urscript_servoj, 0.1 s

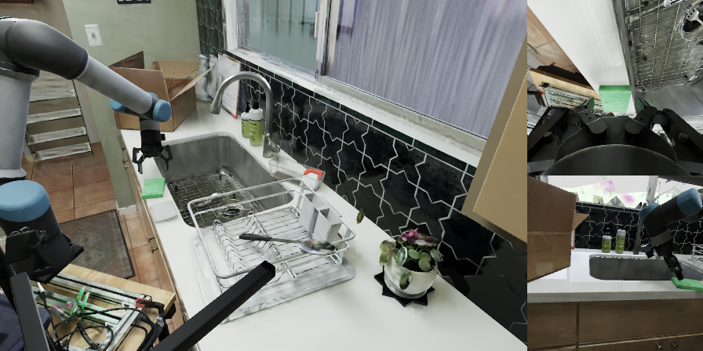R joints -192 -64 104 -102 -112 -34, 465 -52 49, -50 -27 -82, 47 -88 0, 85. Camera -484 -805 703, 82 26 -51, 31 -95 0
servoj([-3.3464, -1.1175, 1.8168, -1.7832, -1.9463, -0.6011])
rq_move(0)

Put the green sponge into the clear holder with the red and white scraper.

servoj([-3.3572, -1.1032, 1.8532, -1.8268, -1.9528, -0.6156])
